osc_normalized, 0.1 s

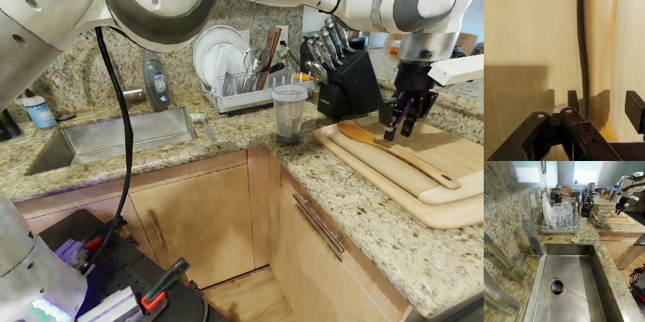R 663 -430 240, 0 0 -100, -81 59 0, 48. Camera 44 -436 522, 66 51 -55, 57 -82 -7

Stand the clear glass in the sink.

[0.001, 0.015, 0.014, 0.004, 0.000, -0.015, -0.07]
